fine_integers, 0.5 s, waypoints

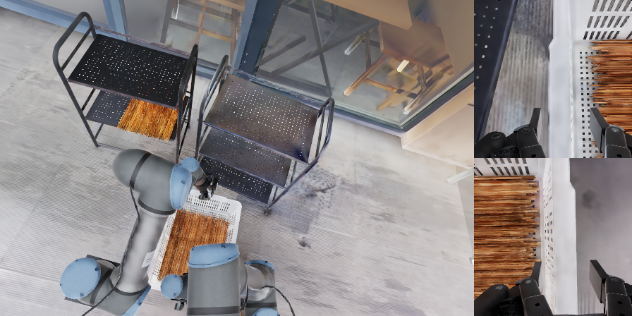R 49 -31 169, 1 -21 -98, -100 -6 1, 48. L 524 2 169, 3 -40 -91, -100 -7 0, 48. Camera 3 3 1496, 51 -6 -86, 23 -95 20
4875,-3098,16937,21777,-20431,2239,4800,52432,182,16872,20663,-19248,4349,4795

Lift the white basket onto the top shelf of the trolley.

5022,-2969,12770,21773,-20440,2232,4760,52534,258,12750,20664,-19229,4367,4760
